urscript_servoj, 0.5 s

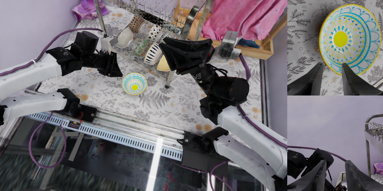R joints 41 53 22 69 -21 26, 169 -47 386, 30 76 58, 95 -27 -13, 25. L joints -26 52 29 -22 20 -20, 199 145 115, 48 -58 -66, -37 -82 44, 23. Camera -135 -64 705, 39 11 -91, 26 -96 0
servoj([0.7197, 0.9239, 0.3884, 1.2035, -0.3668, 0.4618]) # right
rq_move(187) # right
servoj([-0.4506, 0.9115, 0.5084, -0.3820, 0.3463, -0.3405]) # left
rq_move(190) # left

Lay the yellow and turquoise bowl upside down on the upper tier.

rq_move(188) # right
servoj([-0.4903, 0.9153, 0.4812, -0.3128, 0.2765, -0.3804]) # left
rq_move(189) # left
